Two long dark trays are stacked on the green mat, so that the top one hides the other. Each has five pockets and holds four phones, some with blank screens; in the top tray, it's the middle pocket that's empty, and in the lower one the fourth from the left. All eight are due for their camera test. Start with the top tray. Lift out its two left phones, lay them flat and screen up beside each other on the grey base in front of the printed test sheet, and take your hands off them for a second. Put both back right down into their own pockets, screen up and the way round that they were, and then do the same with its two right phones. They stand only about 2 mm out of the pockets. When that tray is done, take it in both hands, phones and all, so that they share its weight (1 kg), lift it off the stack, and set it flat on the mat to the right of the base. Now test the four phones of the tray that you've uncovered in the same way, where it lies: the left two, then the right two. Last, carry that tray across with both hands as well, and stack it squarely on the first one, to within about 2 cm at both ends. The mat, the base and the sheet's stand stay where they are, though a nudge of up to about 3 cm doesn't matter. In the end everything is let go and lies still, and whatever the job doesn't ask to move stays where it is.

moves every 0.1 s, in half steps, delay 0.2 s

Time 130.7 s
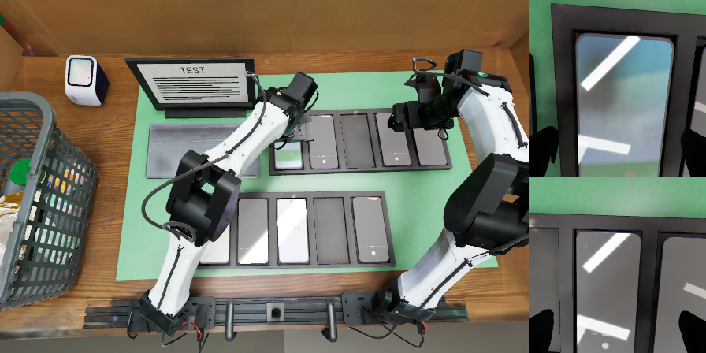C572 R598680343493597524599505510094 L513685340508596528599490506094

R435526481491508499500
R422526479492508497500
R437524482494508498500
R447542482492508497500
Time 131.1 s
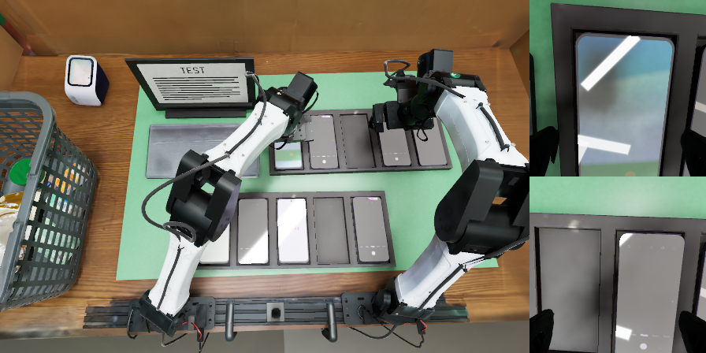C572 R585679343493597524599504510094 L513685340508596528599490506094

R457556482492510497500
R459564478491508496500
R462562478490508497500
R481562482490508497500
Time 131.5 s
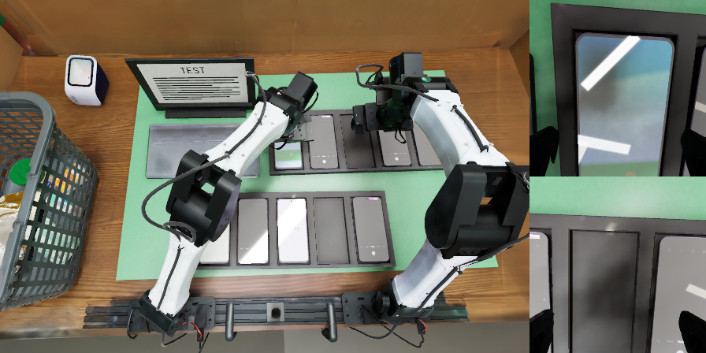C572 R575681342494597525599503510094 L513685340508596528599490506094

R498566482491508499500
R507570480488506499500
R505568476487504498500
R505564479487504498500
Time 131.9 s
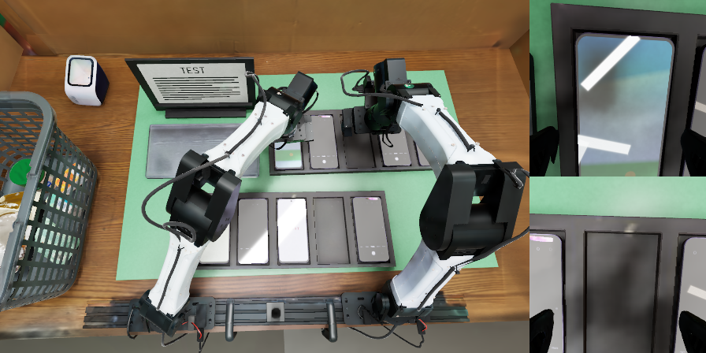C572 R570685343495596527600503509094 L513685340508596528599490506094

R506568477486504500500
R505572476484504498500
R505576476484504498500
R505578476484504498500
